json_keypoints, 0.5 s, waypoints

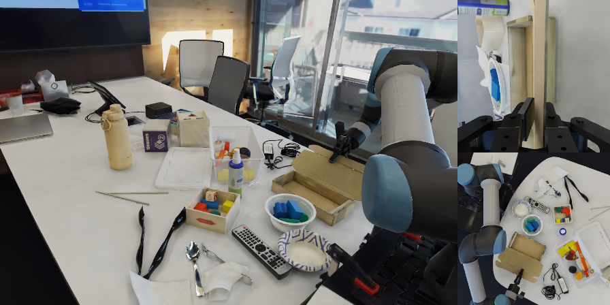R 498 -430 96, 4 90 -43, -3 -43 -90, 6. Camera 34 550 618, 65 -61 -45, -67 -74 3
{"arm": {"points": [492.2, -538.1, 147.8, 497.9, -424.5, 107.4, 497.2, -435.7, 84.1]}}

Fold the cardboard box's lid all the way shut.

{"arm": {"points": [491.9, -537.8, 146.3, 497.8, -425.5, 103.3, 497.2, -434.2, 85.3]}}
